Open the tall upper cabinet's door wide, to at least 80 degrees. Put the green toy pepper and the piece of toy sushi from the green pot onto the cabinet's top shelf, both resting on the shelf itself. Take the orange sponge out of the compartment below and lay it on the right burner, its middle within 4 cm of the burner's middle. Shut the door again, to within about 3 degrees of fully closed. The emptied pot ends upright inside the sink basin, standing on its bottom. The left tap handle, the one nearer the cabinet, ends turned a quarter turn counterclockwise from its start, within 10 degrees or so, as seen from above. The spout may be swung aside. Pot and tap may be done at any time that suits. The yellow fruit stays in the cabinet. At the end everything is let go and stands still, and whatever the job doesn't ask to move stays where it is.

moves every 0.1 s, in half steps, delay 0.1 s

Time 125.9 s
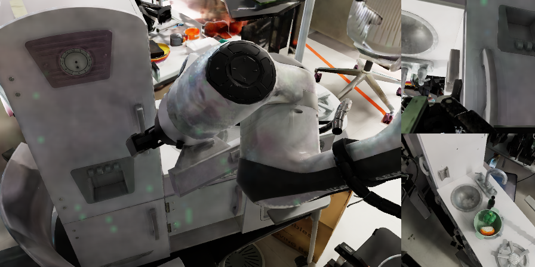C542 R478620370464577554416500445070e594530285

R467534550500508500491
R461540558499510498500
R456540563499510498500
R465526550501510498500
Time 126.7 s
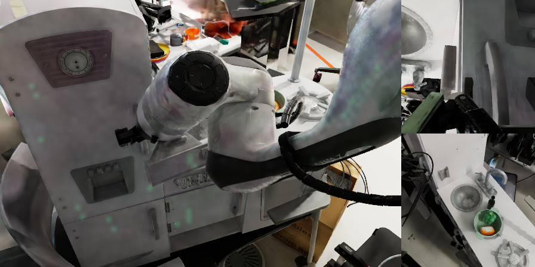C542 R469629383466576555414498450056e583538297

R501502510501504496460
R504498505501504496460
R507498504501504496460
R507498504501504496460
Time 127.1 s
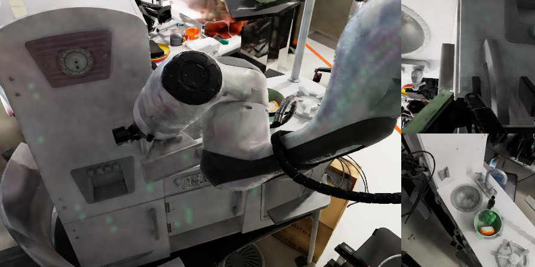C542 R467630384467576556413498450038e582539298

R507498502501504496467
R504500499499502498477
R504500499499502498486
R502500499500500500486
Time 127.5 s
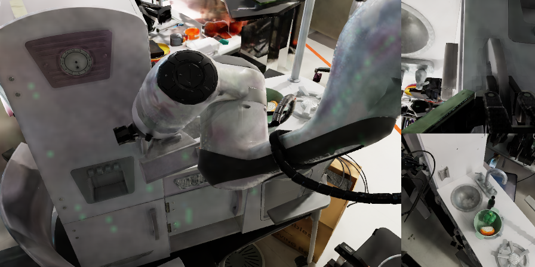C542 R468630385469577556412500452014e582539298

R502500499500500500486
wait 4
R506500484500508500490
R507500469500516500490
R509500441500530500490
R510500416500540500490
